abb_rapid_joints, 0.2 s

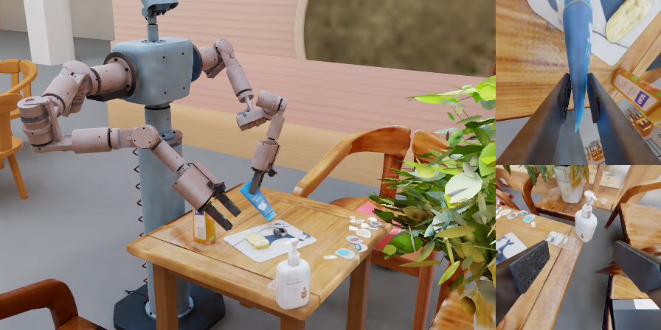R joints -26 35 24 -95 59 49 23, 619 -383 234, 69 25 -68, 34 -94 0, 82. L joints -130 -105 137 -75 -40 100 -71, 425 32 130, -16 -34 -93, 22 -93 30, 20. Camera 1412 -1486 888, -52 78 -34, 83 56 0
T_ROB_R: MoveAbsJ [-26.2,35.2,23.9,-95.2,59.1,48.9,22.8], vmax, fine, tool0;
T_ROB_R: g_MoveTo 82.0;
T_ROB_L: MoveAbsJ [-129.6,-105.0,137.1,-75.2,-40.2,100.2,-70.9], vmax, fine, tool0;
T_ROB_L: g_MoveTo 20.1;

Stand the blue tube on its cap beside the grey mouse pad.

T_ROB_L: MoveAbsJ [-130.8,-105.2,131.2,-71.8,-44.8,103.4,-76.5], vmax, fine, tool0;
T_ROB_L: g_MoveTo 0.0;
